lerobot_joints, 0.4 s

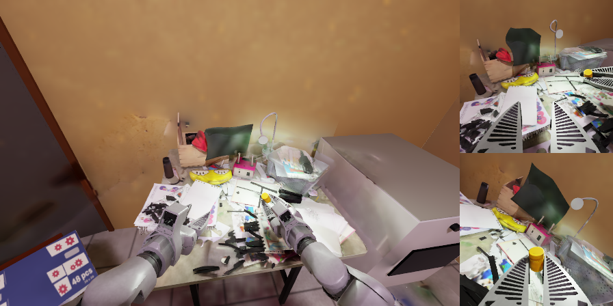R joints -69 -39 -24 -125 1 -23 -13, 555 -110 100, 92 27 -28, 38 -80 47, 26. L joints 95 21 5 -155 -7 43 4, 443 136 153, 88 -22 -43, -29 -95 -11, 59. Base. Camera 49 31 648, 83 1 -55, 3 -100 2
{"right_j1.pos": -69.1, "right_j2.pos": -39.1, "right_j3.pos": -24.0, "right_j4.pos": -125.3, "right_j5.pos": 1.3, "right_j6.pos": -23.4, "right_j7.pos": -13.2, "right_grip.pos": 22, "left_j1.pos": 94.7, "left_j2.pos": 21.4, "left_j3.pos": 5.1, "left_j4.pos": -155.3, "left_j5.pos": -7.2, "left_j6.pos": 43.0, "left_j7.pos": 4.4, "left_grip.pos": 49, "forward.pos": 0.0, "left.pos": 0.0, "turn_left.pos": 0.0}

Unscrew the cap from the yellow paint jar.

{"right_j1.pos": -69.1, "right_j2.pos": -39.1, "right_j3.pos": -24.0, "right_j4.pos": -125.3, "right_j5.pos": 1.3, "right_j6.pos": -23.4, "right_j7.pos": -13.2, "right_grip.pos": 0, "left_j1.pos": 89.8, "left_j2.pos": 24.1, "left_j3.pos": 5.9, "left_j4.pos": -154.4, "left_j5.pos": -7.9, "left_j6.pos": 46.1, "left_j7.pos": 1.4, "left_grip.pos": 50, "forward.pos": -0.2, "left.pos": -0.1, "turn_left.pos": 0.0}
